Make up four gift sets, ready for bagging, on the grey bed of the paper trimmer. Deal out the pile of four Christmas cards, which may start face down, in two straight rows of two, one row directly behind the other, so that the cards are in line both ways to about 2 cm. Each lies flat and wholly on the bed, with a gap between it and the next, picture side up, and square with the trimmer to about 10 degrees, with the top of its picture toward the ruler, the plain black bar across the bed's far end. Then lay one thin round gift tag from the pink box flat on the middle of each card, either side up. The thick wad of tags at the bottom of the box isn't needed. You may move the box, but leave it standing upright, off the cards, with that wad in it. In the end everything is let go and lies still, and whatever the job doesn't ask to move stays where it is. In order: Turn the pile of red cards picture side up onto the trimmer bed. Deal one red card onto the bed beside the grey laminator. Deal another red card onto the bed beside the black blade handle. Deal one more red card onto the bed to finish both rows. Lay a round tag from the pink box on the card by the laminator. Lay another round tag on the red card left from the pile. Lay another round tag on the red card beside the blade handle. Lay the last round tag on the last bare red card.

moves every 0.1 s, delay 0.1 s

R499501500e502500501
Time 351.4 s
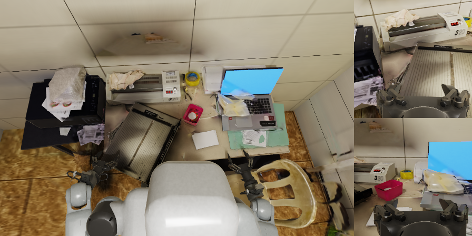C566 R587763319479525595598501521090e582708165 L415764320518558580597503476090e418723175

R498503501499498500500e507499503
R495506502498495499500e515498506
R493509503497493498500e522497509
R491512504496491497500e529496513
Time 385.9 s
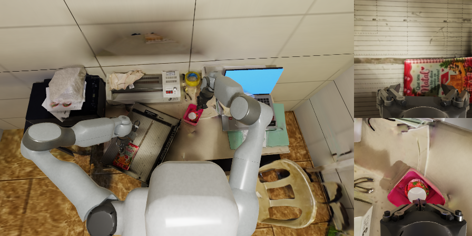C566 R539780389480598494527500404000e573651323 L432795332495599488459487410089e384661302

L497500493
L496500492
L498500495
L498500497
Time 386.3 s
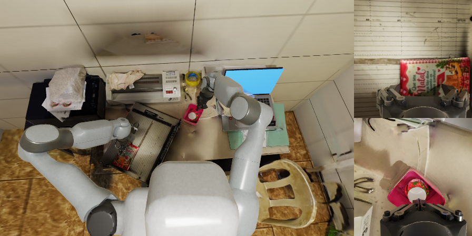C566 R539780389480598494527500404000e573651323 L431795329495599488459487410089e383661300

L498500496
L497500495
L497500495
L497500495
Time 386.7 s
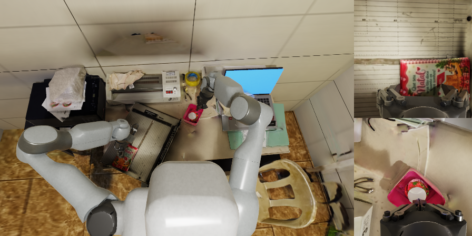C566 R539780389480598494527500404000e573651323 L430795328495599488459487410089e382661299

L498500497
hold
hold
hold
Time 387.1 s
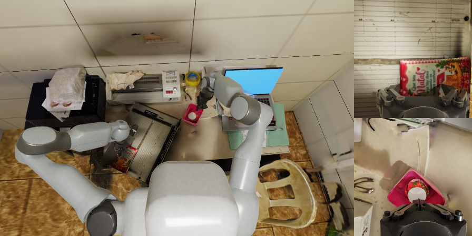C566 R539780389480598494527500404000e573651323 L429795326495599488459487410089e381661299

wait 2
L501500502
L501500504
L501496504
L501492502
L500494497
L498498491
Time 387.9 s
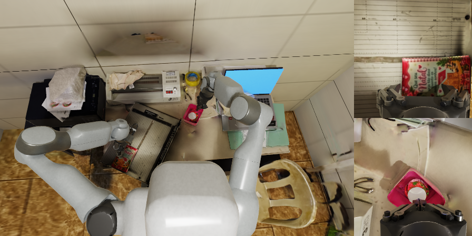C566 R539780389480598494527500404000e573651323 L429794328494599488459487410089e382660298

L496500488
L496500489
L497500490
L497500490
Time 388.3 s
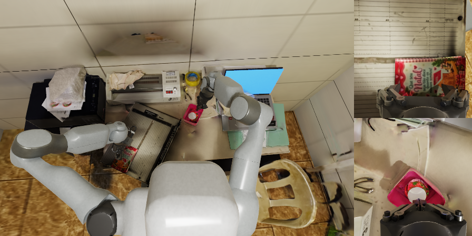C566 R539780389480598494527500404000e573651323 L427793324495599488459487410089e379659296

L501499500
L505498511
L508498518
L508499518
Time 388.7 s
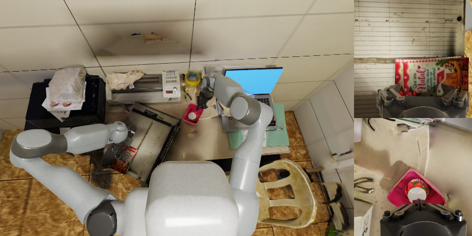C566 R539780389480598494527500404000e573651323 L428793325495599488459487410089e380659296

L504503510
L501506503
L500503498
L500499498e502496501
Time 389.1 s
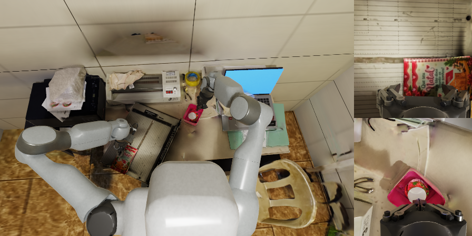C566 R539780389480598494527500404000e573651323 L430794328495599488459487410089e382660299

L498499494e500495498
L497500490
L497501489
L498500494
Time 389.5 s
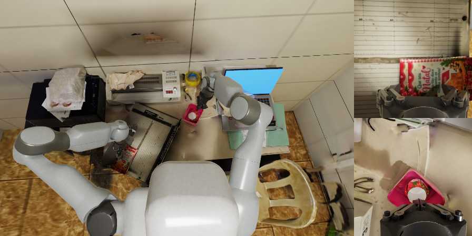C566 R539780389480598494527500404000e573651323 L429794326495599488459487410089e381659298

L498500495
L498500495
L498500494
L498500494
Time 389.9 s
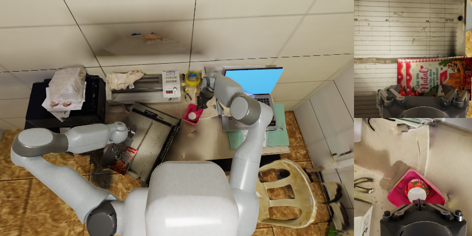C566 R539780389480598494527500404000e573651323 L428794324495599488459487410089e380658296

L498500494
L498500496
L499500498
hold
